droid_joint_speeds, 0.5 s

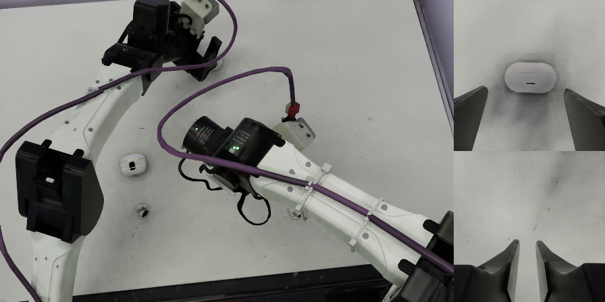R joints 46 110 90 -70 24 108, 288 -64 104, 30 -28 -91, -86 -50 -13, 17. L joints -24 149 127 -18 23 16, 579 -4 59, 50 -63 -59, -78 -63 1, 83. Camera 135 -11 771, 27 -3 -96, -11 -99 0

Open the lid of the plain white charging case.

[-0.01, 0.00, 0.01, -0.01, -0.01, 0.00, 0.81, 0.00, 0.01, 0.03, -0.02, 0.01, 0.01, 0.02]
